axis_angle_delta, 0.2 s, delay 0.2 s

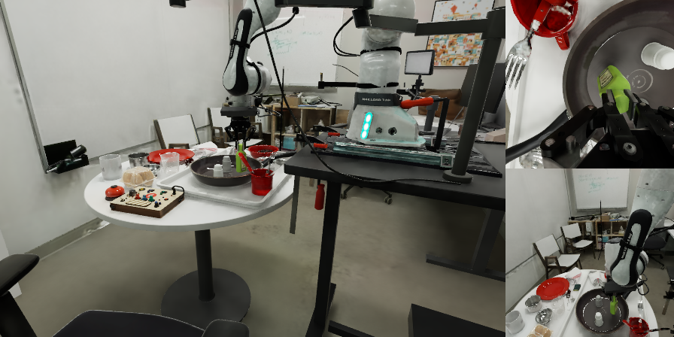R 477 -31 147, -1 -1 -100, 95 31 -1, 19. Camera -16 935 430, 39 -86 -33, -91 -42 0

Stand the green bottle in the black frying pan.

position: 1.0 0.0 -2.4; rotation: 0.14 -0.94 -0.32 0.3; gripper: 0.0
